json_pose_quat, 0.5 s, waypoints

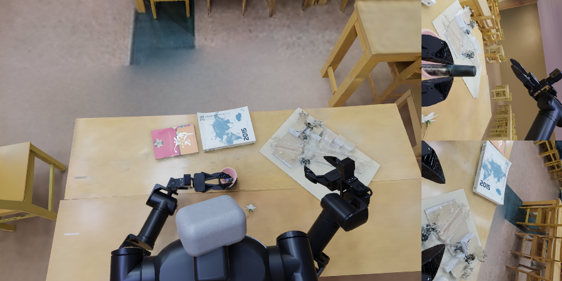R 381 -455 243, 76 29 -59, 36 -93 1, 92. L 351 -104 140, 0 -100 -5, -99 1 -14, 19. Camera 27 -9 1383, 39 -2 -92, -8 -100 -1
{"right": {"position": [0.381, -0.455, 0.243], "rotation": [0.080, -0.875, -0.165, -0.448], "gripper": 0.092}, "left": {"position": [0.351, -0.104, 0.140], "rotation": [0.453, 0.476, -0.546, 0.519], "gripper": 0.019}}

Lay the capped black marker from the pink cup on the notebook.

{"left": {"position": [0.351, -0.105, 0.225], "rotation": [0.452, 0.477, -0.543, 0.523], "gripper": 0.011}}
